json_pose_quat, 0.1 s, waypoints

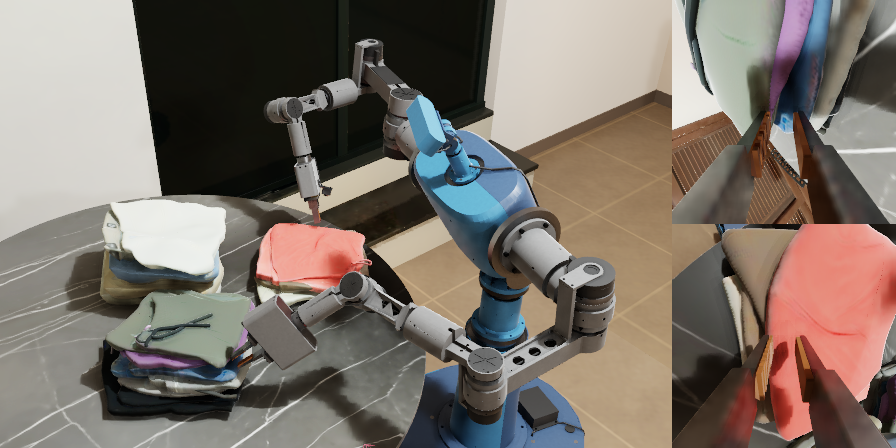R 356 -365 98, -4 44 -89, 39 83 40, 17. L 702 82 114, 77 -23 -59, -48 39 -78, 17. Base. Head -18 59. Camera 981 1271 1275, -32 -76 -56, -92 38 0
{"right": {"position": [0.356, -0.365, 0.098], "rotation": [0.065, -0.189, -0.955, -0.220], "gripper": 0.017}, "left": {"position": [0.702, 0.082, 0.114], "rotation": [0.312, -0.443, 0.774, -0.328], "gripper": 0.017}, "base": [0.000, 0.000, 0.000], "head": [-0.312, 1.028]}

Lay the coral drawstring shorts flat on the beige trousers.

{"right": {"position": [0.355, -0.366, 0.098], "rotation": [0.063, -0.187, -0.955, -0.221], "gripper": 0.022}, "left": {"position": [0.702, 0.082, 0.115], "rotation": [0.310, -0.441, 0.775, -0.330], "gripper": 0.022}, "base": [0.000, 0.000, -0.001], "head": [-0.310, 1.022]}
